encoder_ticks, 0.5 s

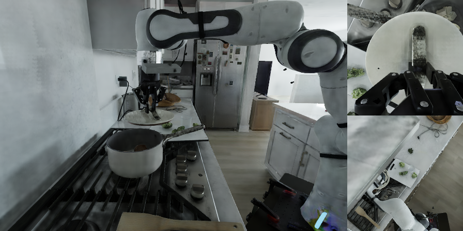R joints 43 25 -15 -71 6 94 37, 578 359 243, -1 -1 -100, 18 98 -1, 24. Camera 50 744 421, 68 -67 -30, -69 -72 2
2538,2334,1874,1242,2114,3123,2473,24

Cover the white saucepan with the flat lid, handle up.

2560,2352,1889,1262,2112,3123,2512,0
